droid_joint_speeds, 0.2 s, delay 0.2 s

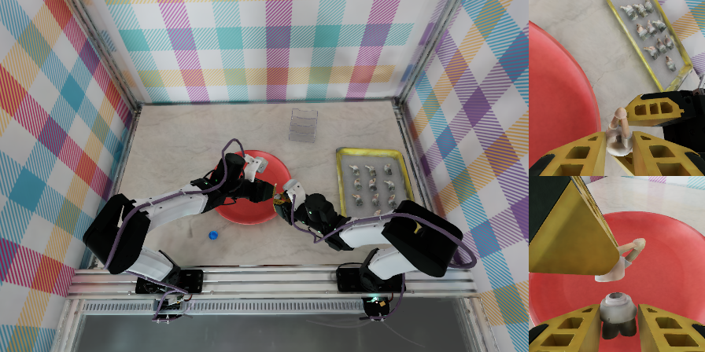R joints 50 81 15 45 3 6, 238 -36 103, 63 68 -36, 71 -70 -8, 23. L joints -40 85 44 2 27 -26, 254 -8 137, 24 -79 -56, -55 -59 59, 17. Camera -168 -3 946, 50 2 -86, -1 -100 -2

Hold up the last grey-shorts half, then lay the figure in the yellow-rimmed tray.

[0.01, -0.01, 0.09, 0.29, 0.01, 0.00, 1.00, -0.01, 0.05, -0.02, -0.13, 0.07, 0.02, 1.00]
